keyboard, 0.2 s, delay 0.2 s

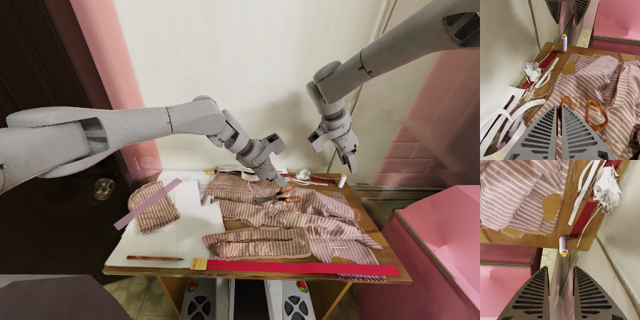R 400 432 570, 51 86 8, -13 -1 99, 46. L 161 482 527, 61 77 19, 29 1 -96, 6. Base. Camera 549, 0 58 82, 100 0 0

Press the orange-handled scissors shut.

R> a7 f3 s7 k1 j1 x4 L> a5 r5 s2 x6
